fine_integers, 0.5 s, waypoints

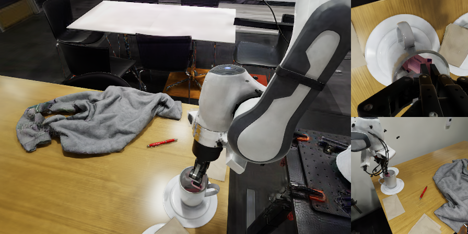R 476 138 142, 5 26 -96, 26 93 26, 9. Camera 477 406 696, 16 -67 -73, -97 -23 -1
47618,13815,14224,4210,30659,4135,851

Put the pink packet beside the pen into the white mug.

49139,14180,11741,3947,30531,4309,24
